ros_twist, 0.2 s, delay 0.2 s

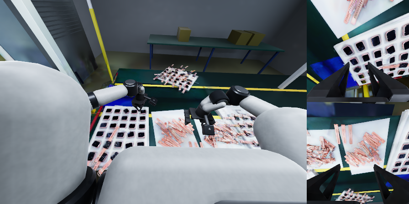R 348 -177 192, -2 5 -100, 2 100 5, 89. L 495 128 145, -1 0 -100, -95 32 1, 49. Base. Camera 60 56 641, 70 -2 -71, 1 -100 4

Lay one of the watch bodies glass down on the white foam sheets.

right_twist: {linear: {x: 0.000, y: 0.000, z: 0.000}, angular: {x: 0.00, y: 0.00, z: 0.00}}
right_gripper: {position: 0.089}
left_twist: {linear: {x: 0.040, y: -0.016, z: -0.019}, angular: {x: 0.01, y: -0.02, z: 0.29}}
left_gripper: {position: 0.050}
cmd_vel: {linear: {x: 0.000, y: 0.000}, angular: {z: 0.00}}
